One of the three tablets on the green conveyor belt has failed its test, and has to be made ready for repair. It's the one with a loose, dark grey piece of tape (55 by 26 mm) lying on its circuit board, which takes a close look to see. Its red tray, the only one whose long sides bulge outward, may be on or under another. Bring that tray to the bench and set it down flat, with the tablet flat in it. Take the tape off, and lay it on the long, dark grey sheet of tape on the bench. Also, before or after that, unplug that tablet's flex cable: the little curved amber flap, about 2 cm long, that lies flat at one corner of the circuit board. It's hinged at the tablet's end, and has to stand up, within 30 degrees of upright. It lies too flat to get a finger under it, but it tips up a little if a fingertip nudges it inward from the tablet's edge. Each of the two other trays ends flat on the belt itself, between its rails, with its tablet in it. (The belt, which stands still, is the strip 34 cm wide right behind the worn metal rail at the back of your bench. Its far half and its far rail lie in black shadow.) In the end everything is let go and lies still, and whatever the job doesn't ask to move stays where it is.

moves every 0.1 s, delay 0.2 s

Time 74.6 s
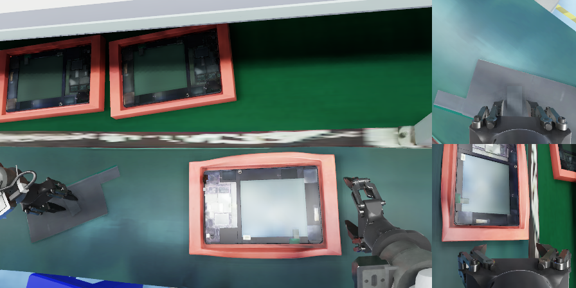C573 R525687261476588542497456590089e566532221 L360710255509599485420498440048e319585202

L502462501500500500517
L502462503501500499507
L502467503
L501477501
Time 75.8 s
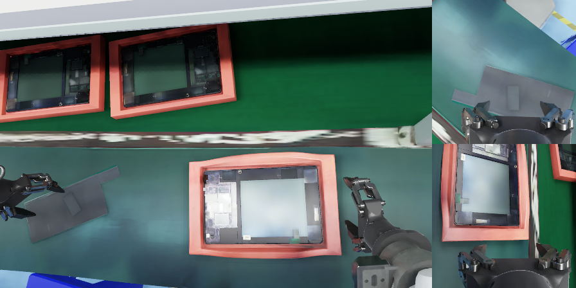C573 R525687261476588542497456590089e566532221 L360691255509598485420498440089e316580195

hold
hold
hold
hold
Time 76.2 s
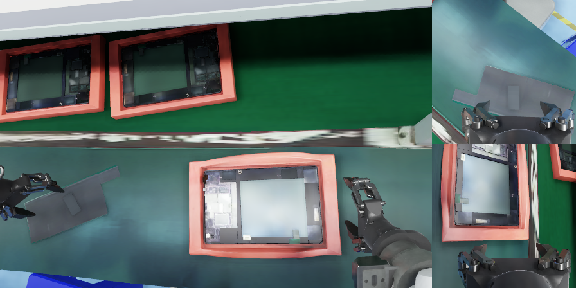C573 R525687261476588542497456590089e566532221 L361691255509598485420498440089e316580194

hold
hold
hold
hold
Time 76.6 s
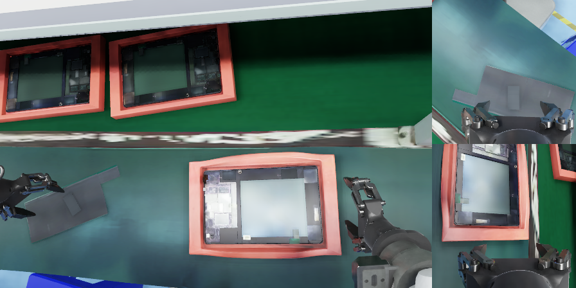C573 R525687261476588542497456590089e566532221 L361691255509598485420498440089e316580194

done
